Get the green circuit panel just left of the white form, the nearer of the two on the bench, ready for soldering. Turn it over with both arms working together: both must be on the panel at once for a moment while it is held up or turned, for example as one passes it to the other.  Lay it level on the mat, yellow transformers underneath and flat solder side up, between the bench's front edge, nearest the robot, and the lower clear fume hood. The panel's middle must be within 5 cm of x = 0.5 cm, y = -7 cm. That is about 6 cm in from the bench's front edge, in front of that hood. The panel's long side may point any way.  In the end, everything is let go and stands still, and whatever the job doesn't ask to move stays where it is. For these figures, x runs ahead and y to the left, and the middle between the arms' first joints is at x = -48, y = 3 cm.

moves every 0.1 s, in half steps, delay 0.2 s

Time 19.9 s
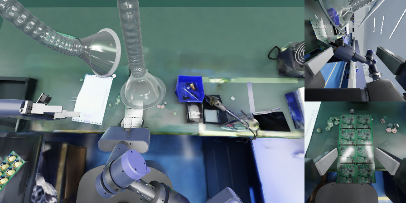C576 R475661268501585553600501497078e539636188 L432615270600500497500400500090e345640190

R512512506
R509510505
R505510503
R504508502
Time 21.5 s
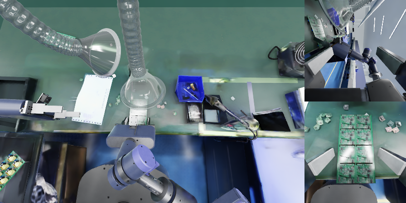C576 R478665270501584554600501497092e543637188 L432615270600500497500400500090e344640190

hold
R499490493 L497492501
R500480487 L493486501
R498460477 L488472501
R498446468 L485462499
R498450470 L487466500
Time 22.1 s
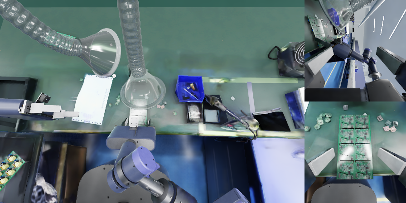C576 R479662267501585553600501496091e543637188 L431613270600500497500400501090e343640190

R498460477 L488472501
R499478488 L495486502
R499494497 L499496502
hold
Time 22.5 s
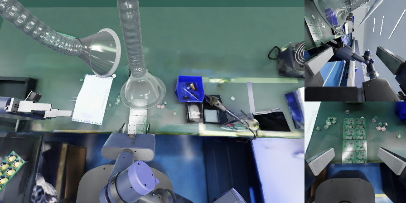C576 R478654262501585553600501497091e541637188 L429608270600500497500400500090e342639192

hold
hold
hold
hold
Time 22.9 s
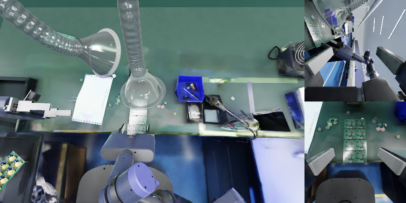C576 R478654262501585553600501497091e541637188 L429607270600500497500400500090e341639192

hold
hold
hold
hold
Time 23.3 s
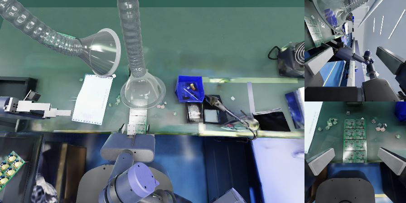C576 R478654262501585553600501497091e541637188 L429607270600500497500400500090e342639192

hold
hold
hold
hold
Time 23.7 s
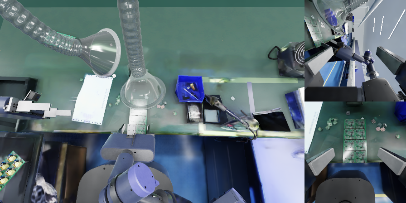C576 R478654262501585553600501497091e541637188 L429607270600500497500400500090e342639192

done
